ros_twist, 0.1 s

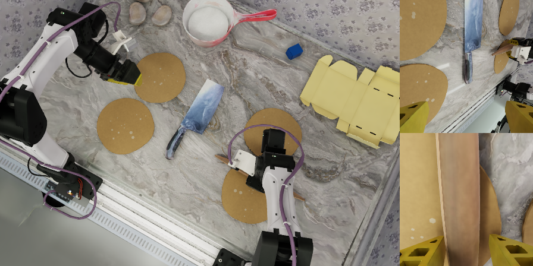R 271 -206 23, -1 0 -100, 100 3 -1, 38. L 311 237 162, 2 -72 -70, 3 -70 72, 70. Camera 104 -94 1062, 18 10 -98, 48 -88 0

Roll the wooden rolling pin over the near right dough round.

right_twist: {linear: {x: 0.000, y: 0.000, z: 0.000}, angular: {x: 0.00, y: 0.00, z: 0.00}}
right_gripper: {position: 0.036}
left_twist: {linear: {x: 0.000, y: 0.000, z: 0.000}, angular: {x: 0.00, y: 0.00, z: 0.00}}
left_gripper: {position: 0.070}
